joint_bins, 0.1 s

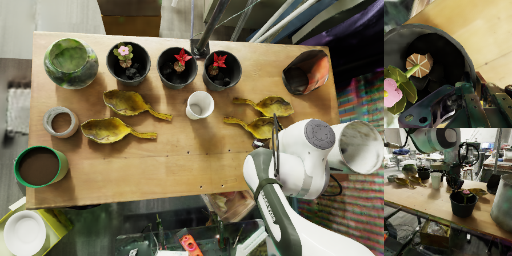R joints -5 7 -16 -130 -11 136 17, 481 -206 81, -8 -14 -99, 48 86 -16, 7. Camera 444 211 842, 16 -21 -97, -2 -98 21

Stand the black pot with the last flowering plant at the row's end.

128 127 128 128 128 126 128 1
